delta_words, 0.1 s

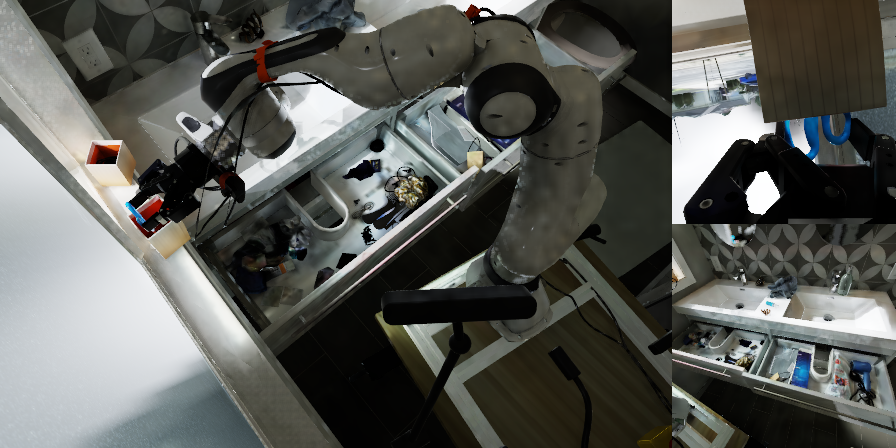R -355 731 392, -71 19 -68, 66 -17 -74, 62. Camera 972, 0 89 46, 100 -1 0

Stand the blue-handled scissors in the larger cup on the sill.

R left 2 up 1 near 2 tipnear 1 ccw 1 close 39
